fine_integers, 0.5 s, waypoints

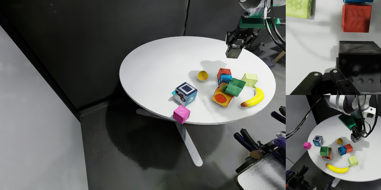R 620 -193 156, 1 3 -100, 64 77 3, 50. Camera 217 516 524, 66 -24 -71, -42 -90 -8
61993,-19327,15603,10715,29491,501,4955

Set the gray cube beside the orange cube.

64514,-19666,8610,11029,29492,-43,975
